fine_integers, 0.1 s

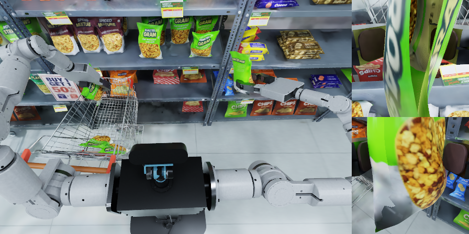R 570 -454 107, 72 50 -48, 50 -85 -14, 69. L 562 354 65, 34 -11 -94, 19 98 -5, 20. Camera -146 -30 928, 51 -3 -86, -4 -100 1
56982,-45448,10749,-23517,-5347,-13310,6885,56176,35375,6526,2473,27765,-1134,2010

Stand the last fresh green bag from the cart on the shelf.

56887,-45236,10843,-23472,-5360,-13327,5523,57978,29906,8764,4869,26867,52,1181
